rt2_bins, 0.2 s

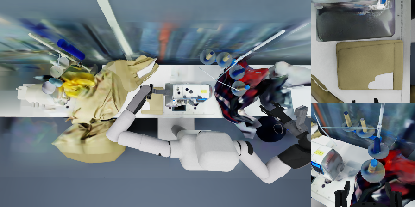R 257 -432 440, 75 32 -58, 37 -93 -3, 70. L 355 323 182, 1 0 -100, -100 4 -1, 39. Camera 201 272 1265, 8 0 -100, 0 -100 0

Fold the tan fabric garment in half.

0 128 128 128 128 128 128 0 115 130 120 127 129 129 118
